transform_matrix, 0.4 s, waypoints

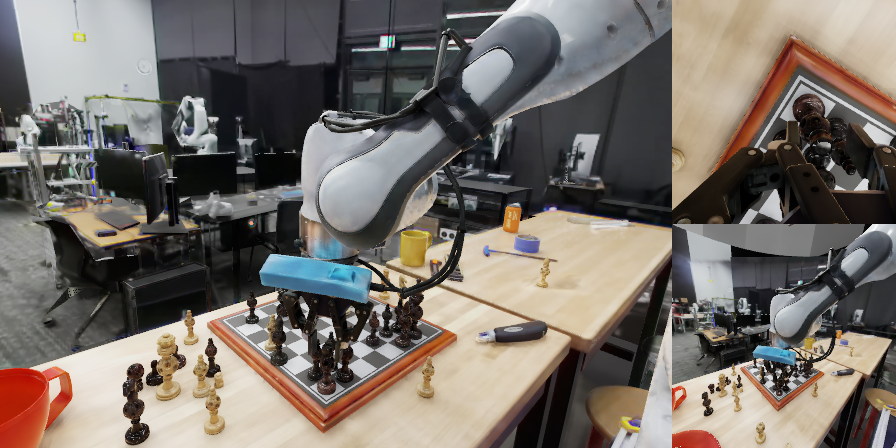R 410 143 91, 1 0 -100, 87 50 1, 36. Camera 38 477 419, 71 -66 -25, -67 -74 4
matrix: -0.500 0.866 0.011 0.410 0.866 0.500 -0.004 0.143 -0.009 0.008 -1.000 0.091; gripper: 0.036

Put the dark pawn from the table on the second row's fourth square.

matrix: -0.502 0.865 0.004 0.417 0.865 0.502 -0.011 0.146 -0.012 -0.002 -1.000 0.120
